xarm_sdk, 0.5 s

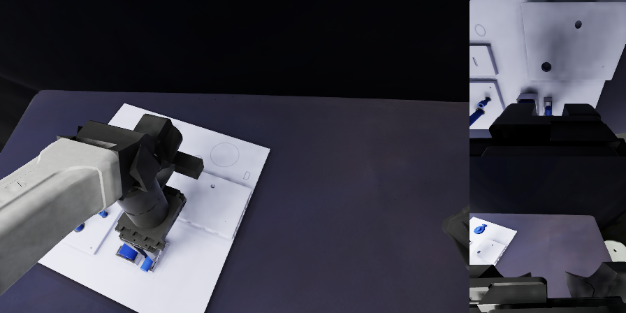R 332 -245 233, 74 2 -68, 2 -100 0, 73. L 331 173 41, -4 2 -100, -33 -95 0, 11. Camera 225 9 538, 53 5 -85, 5 -100 -3
right.set_servo_cartesian([332.5, -244.7, 233.1, 179.9, -47.5, 1.5])
right.set_gripper_position(842)
left.set_servo_cartesian([331.4, 173.0, 40.7, -179.9, 2.5, -19.0])
left.set_gripper_position(131)

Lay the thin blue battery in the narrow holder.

right.set_servo_cartesian([332.4, -244.7, 233.0, 180.0, -47.4, 1.4])
left.set_servo_cartesian([343.7, 170.1, 33.0, -179.9, 2.2, -19.4])
left.set_gripper_position(0)
